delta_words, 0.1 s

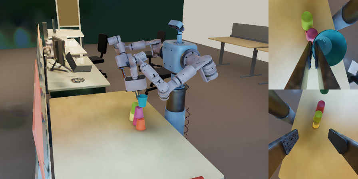R -44 588 1933, 25 90 -34, -82 1 -58, 74. L 26 667 1660, 12 93 35, 99 -13 2, 5. Camera 932, 0 34 94, 100 0 0

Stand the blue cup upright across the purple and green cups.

R left 3 up 3 away 5 tipaway 0 close 2 L left 2 up 4 away 4 tipaway 0 close 5
